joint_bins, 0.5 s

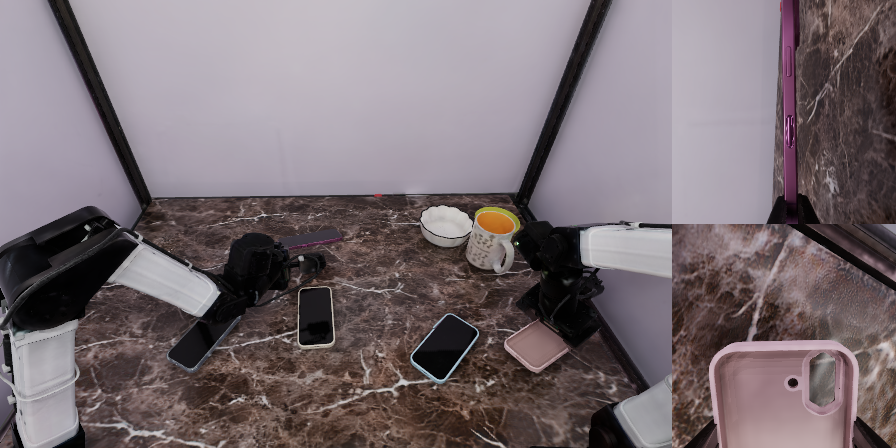R joints 11 85 47 -53 19 69, 232 -421 50, 4 -31 -95, -87 -47 12, 75. L joints -43 113 51 40 -27 71, 417 114 94, 91 -24 -34, -37 -7 -93, 8. Camera -174 -5 666, 77 0 -64, -1 -100 -1

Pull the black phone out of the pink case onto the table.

120 135 117 148 126 120 151 155 140 135 130 164 128 0
